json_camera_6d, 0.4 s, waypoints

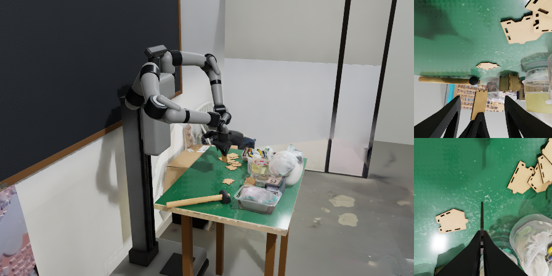R 89 80 1834, 10 83 54, 59 -49 64, 2. L 82 58 1964, 3 90 -44, 99 2 12, 44. Camera 832, 0 -94 -34
{"right": {"position": [0.089, 0.080, 1.834], "rotation": [-0.800, -0.256, 0.543, 0.592, -0.489, 0.641], "gripper": 0.002}, "left": {"position": [0.082, 0.058, 1.964], "rotation": [-0.112, 0.445, 0.888, 0.993, 0.020, 0.115], "gripper": 0.044}}

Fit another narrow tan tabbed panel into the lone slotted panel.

{"right": {"position": [0.085, 0.087, 1.830], "rotation": [-0.699, -0.301, 0.648, 0.708, -0.417, 0.570], "gripper": 0.000}, "left": {"position": [0.084, 0.058, 1.985], "rotation": [-0.172, 0.305, 0.937, 0.983, -0.012, 0.185], "gripper": 0.046}}
